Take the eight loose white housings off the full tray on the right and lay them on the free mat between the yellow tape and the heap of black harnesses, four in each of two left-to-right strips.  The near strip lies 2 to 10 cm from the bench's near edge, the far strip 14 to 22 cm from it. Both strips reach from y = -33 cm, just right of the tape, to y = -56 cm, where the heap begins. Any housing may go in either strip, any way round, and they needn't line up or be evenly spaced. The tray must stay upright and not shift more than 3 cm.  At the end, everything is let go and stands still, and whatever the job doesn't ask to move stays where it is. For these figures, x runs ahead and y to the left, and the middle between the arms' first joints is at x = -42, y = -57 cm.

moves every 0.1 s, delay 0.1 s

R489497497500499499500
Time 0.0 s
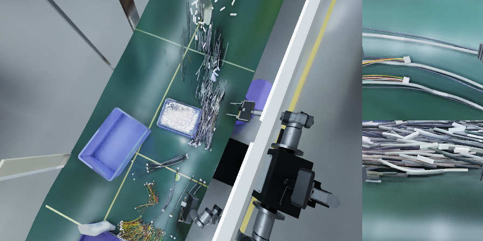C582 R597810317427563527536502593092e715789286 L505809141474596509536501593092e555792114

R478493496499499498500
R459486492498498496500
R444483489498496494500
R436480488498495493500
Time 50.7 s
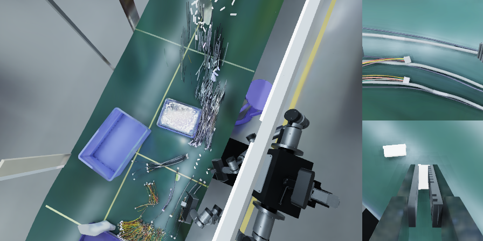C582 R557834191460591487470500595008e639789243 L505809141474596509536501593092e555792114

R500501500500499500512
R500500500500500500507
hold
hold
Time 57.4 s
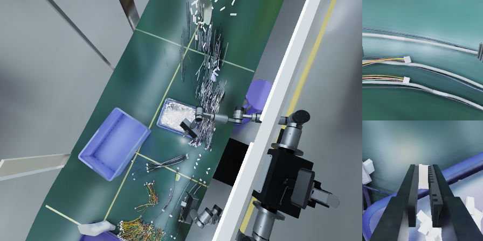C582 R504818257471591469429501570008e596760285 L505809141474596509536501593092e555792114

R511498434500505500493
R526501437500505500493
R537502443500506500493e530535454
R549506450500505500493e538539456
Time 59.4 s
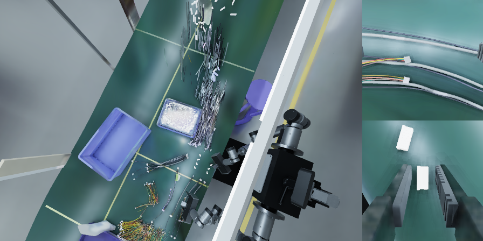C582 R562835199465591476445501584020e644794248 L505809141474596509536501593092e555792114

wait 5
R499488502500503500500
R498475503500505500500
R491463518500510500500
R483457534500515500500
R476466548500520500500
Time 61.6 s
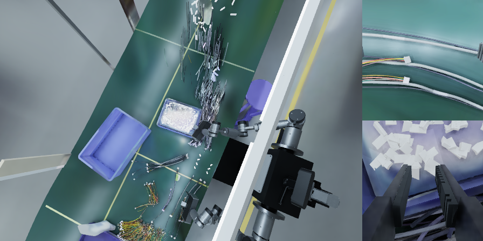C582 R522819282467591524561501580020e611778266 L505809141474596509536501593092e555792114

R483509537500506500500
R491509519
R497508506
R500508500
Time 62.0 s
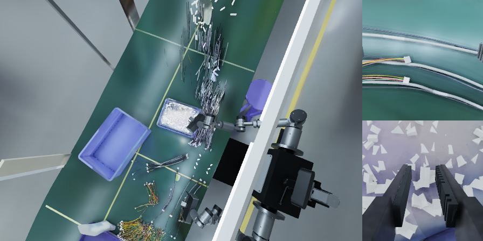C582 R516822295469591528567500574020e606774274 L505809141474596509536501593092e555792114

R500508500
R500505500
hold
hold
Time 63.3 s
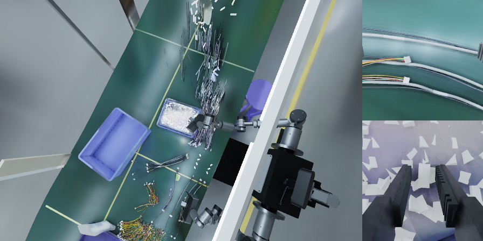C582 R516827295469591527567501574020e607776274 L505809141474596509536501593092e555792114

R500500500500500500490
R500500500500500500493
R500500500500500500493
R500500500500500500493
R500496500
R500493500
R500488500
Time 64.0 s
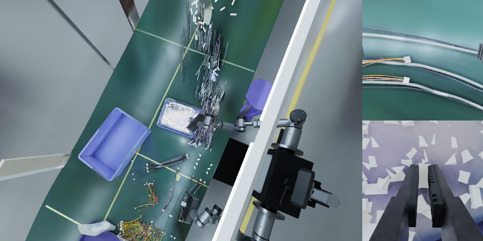C582 R516826295469591527567501574008e607776274 L505809141474596509536501593092e555792114

R500484500
R500490500
R500497500
hold
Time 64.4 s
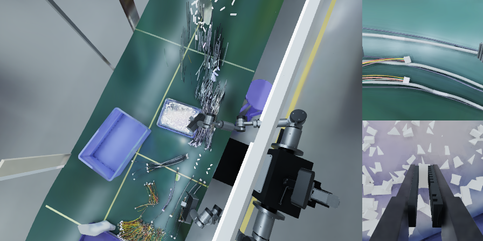C582 R516822296469591528568501574008e606774274 L505809141474596509536501593092e555792114

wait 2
R494497490500498500493
R489495479500496500493
R482493461500492500493
R476493448500490500493
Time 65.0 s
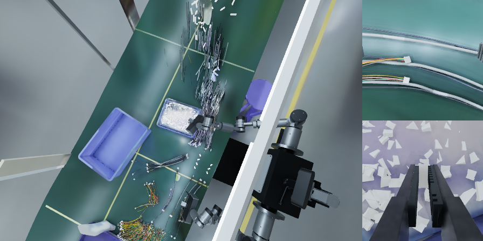C582 R513821289468591526564500577008e604771272 L505809141474596509536501593092e555792114

R475493440500486501493
R476494438500484501493
R484497436500482500493
R490497435500481500493
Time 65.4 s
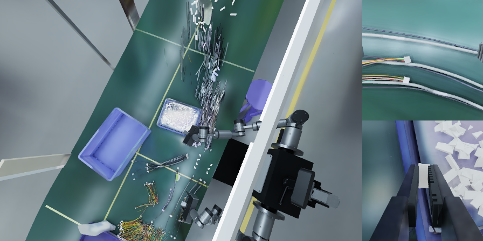C582 R504819264463591518546501589008e600763264 L505809141474596509536501593092e555792114

R506499436500480500493
R520499438500478500493
R536502447500479500493
R548504455500480500493
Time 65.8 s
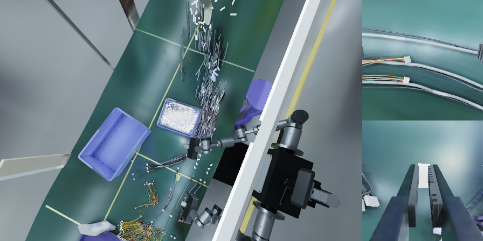C582 R508818237459591506516500599008e605764254 L505809141474596509536501593092e555792114

R556507462499481499493
R559508467499482500493
R561510471500484500493
R561511474500485499493e540531501
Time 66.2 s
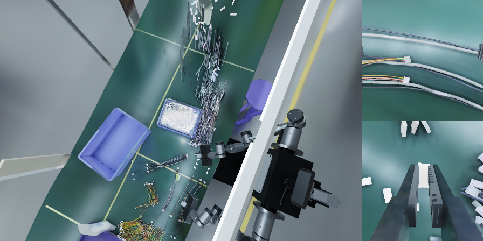C582 R531819221458590494487500599008e623780247 L505809141474596509536501593092e555792114

R563514476499488499493e541529505
R561517479500491499493
R551523483500495499493
R543527486500497500493
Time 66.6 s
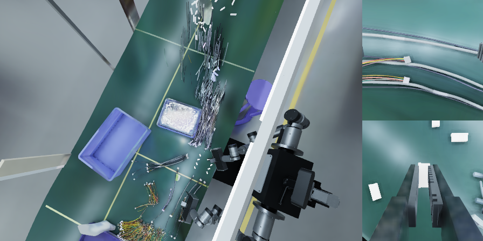C582 R557825211460591487471501596008e641792247 L505809141474596509536501593092e555792114

R524521493
R509517498
R501512500
R501509500
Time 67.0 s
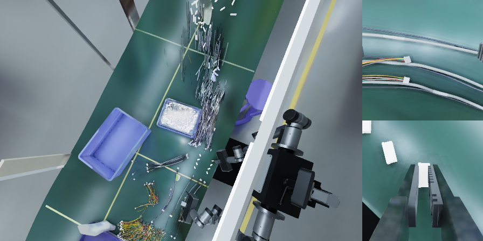C582 R566833209460591486469501595008e651796248 L505809141474596509536501593092e555792114

R500504500500501500514
R500501500500501500512
R500500500500500500507
hold
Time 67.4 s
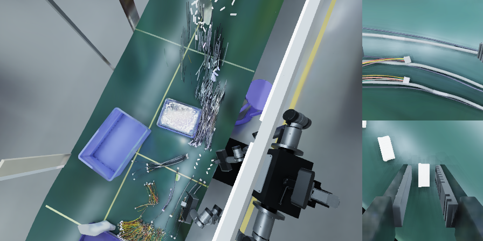C582 R566835209460591486469501595019e652796248 L505809141474596509536501593092e555792114

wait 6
R500490500
R501481500
R503463499
R502473500e486495499 Le500500500
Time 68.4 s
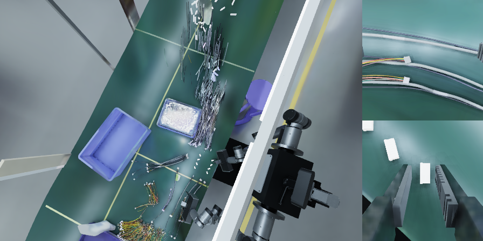C582 R567830209460591486469501595019e651795247 L505809141474596509536501593092e555792114

R499492499e488501509 Le500500500
R503478501
R503477500e485495500 Le500500500
R500493499e488500508 Le500500500
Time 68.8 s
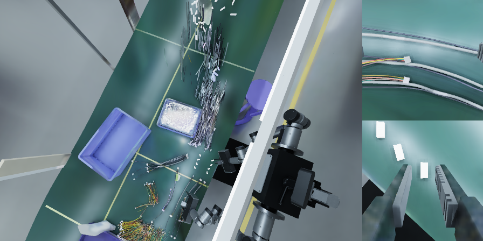C582 R568820209460591486469501595019e645794248 L505809141474596509536501593092e555792114

Re490502512 Le500500500
Re490501511 Le500500500
R506477501
R507477501e486494500 Le500500500
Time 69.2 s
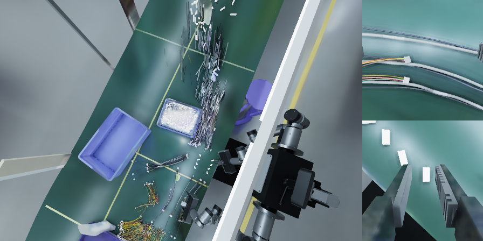C582 R568817209460591487470501595019e640794251 L505809141474596509536501593092e555792114

R502493499e487498510 Le500500500
Re488500513 Le500500500
R506478501
R506478501e483491501 Le500500500
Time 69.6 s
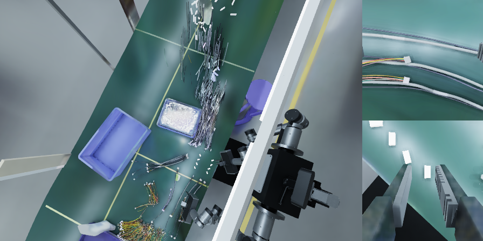C582 R570812209460591486469501595019e635792252 L505809141474596509536501593092e555792114

R506484500
R505491501e488495505 Le500500500
R505486500
R504490501
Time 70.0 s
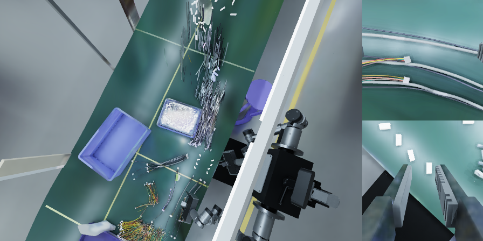C582 R572805209460591486469501595019e630789251 L505809141474596509536501593092e555792114

R501496499
R500501501
hold
hold
hold
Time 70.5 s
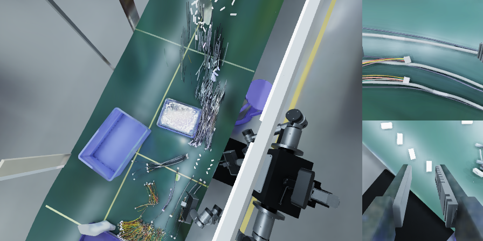C582 R573803208460591486469501595019e629788251 L505809141474596509536501593092e555792114

hold
hold
hold
hold
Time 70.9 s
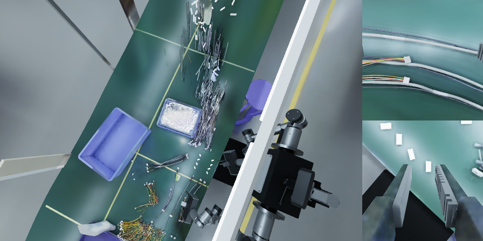C582 R573803209460591486469501595019e629788251 L505809141474596509536501593092e555792114

hold
hold
hold
hold
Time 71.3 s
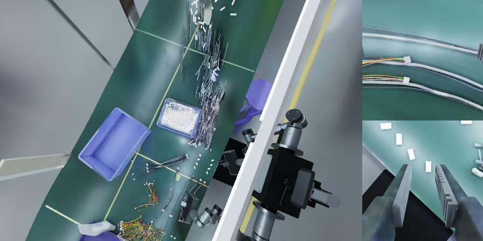C582 R573803209460591486469501595019e629788251 L505809141474596509536501593092e555792114

hold
hold
hold
hold
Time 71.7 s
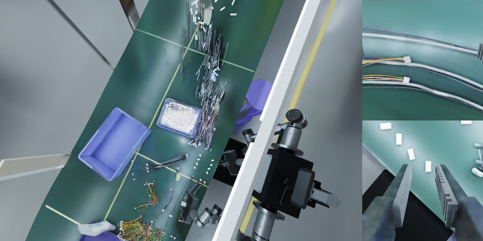C582 R573803209460591486469501595019e629788251 L505809141474596509536501593092e555792114

hold
hold
hold
hold
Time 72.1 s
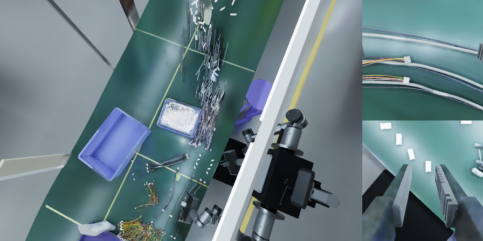C582 R573803209460591486469501595019e629788251 L505809141474596509536501593092e555792114

done
